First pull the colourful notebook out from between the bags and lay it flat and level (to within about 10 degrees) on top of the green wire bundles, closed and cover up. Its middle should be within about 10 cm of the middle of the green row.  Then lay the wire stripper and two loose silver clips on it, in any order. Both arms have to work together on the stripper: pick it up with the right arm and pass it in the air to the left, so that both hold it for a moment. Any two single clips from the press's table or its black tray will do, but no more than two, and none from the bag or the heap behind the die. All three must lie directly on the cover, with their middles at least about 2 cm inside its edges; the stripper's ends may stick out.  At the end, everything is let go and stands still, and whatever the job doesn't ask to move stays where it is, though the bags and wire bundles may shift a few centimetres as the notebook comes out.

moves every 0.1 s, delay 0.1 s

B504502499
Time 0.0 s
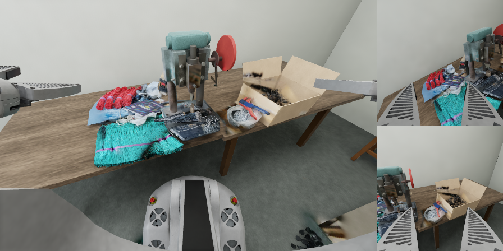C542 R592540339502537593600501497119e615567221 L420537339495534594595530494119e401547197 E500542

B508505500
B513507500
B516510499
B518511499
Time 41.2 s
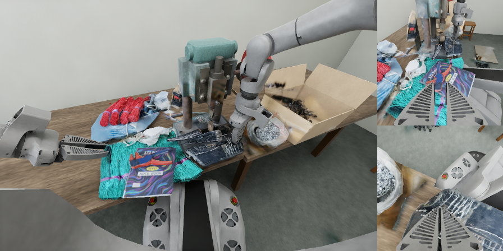C542 R549632371500600501429500429001e590506319 L426598333565564540553500415026e378535214 E500542

hold
R498491497
R495482494
R483470489500498500500
R469464485501496501500
R453475480501492502500
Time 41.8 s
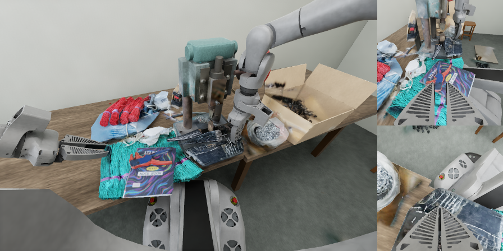C542 R544625366499600500430499428001e589502319 L426598333565564540553500415026e378535214 E500542

R444489476502489502500
R437498474502488503500
R435499474502488503500
R435500473502488503500
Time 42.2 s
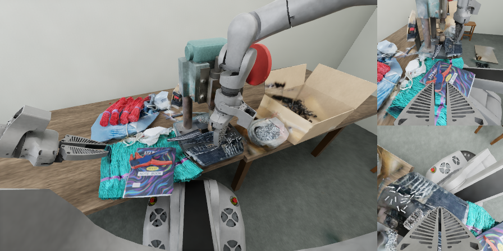C542 R522620357495600502441499419001e582498321 L426598333565564540553500415026e378535214 E500542

R435502471501488503500
R435503470501488503500
R435503470501488503500
R435503470501488503500
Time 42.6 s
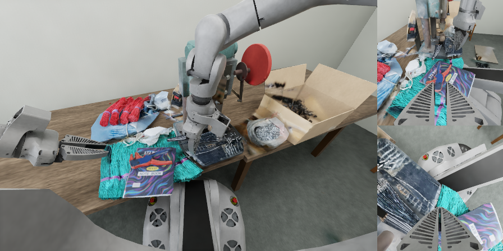C542 R496620346491600503455498411001e569498324 L426598333565564540553500415026e378535214 E500542

R435503471502488503500e456515504
R437506471502489503500e456519502
R442511470500489502500
R457523477500492501500
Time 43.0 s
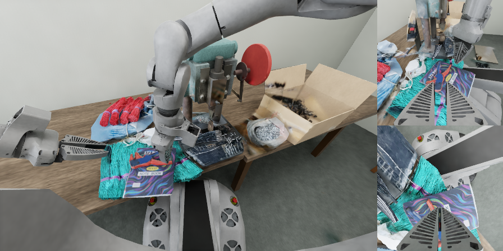C542 R471621336486599504469499405001e553503326 L426598333565564540553500415026e378535214 E500542

R471534484500494501500
R486531491500497500500
R493523494
R497512498e499514500
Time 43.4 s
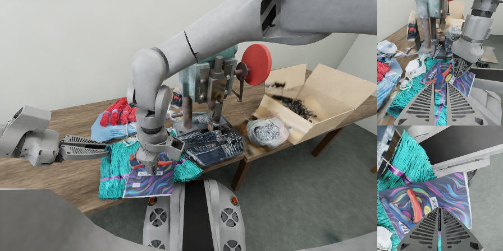C542 R461631330485599503476499403002e543511325 L426598333565564540553500415026e378535214 E500542

R499505500e502509501
hold
hold
hold
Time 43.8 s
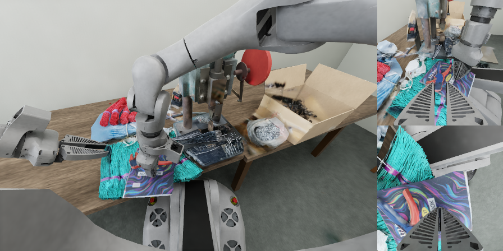C542 R461633330485599503476499403002e543514325 L426598333565564540553500415026e378535214 E500542

hold
hold
hold
hold
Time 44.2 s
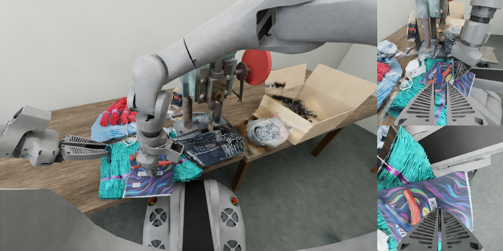C542 R461633330485599503476499403002e543514325 L426598333565564540553500415026e378535214 E500542

hold
R499500499500500500523
R499500499500500500523
R500500499500500500514
hold
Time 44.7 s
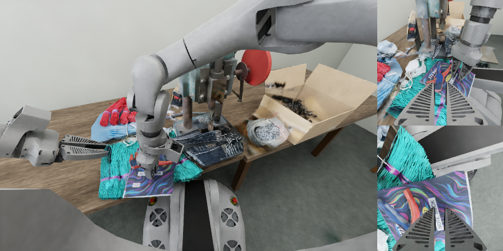C542 R460633330485599503476499403022e543514325 L426598333565564540553500415026e378535214 E500542

hold
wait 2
R500492500
R500485500
R508470502
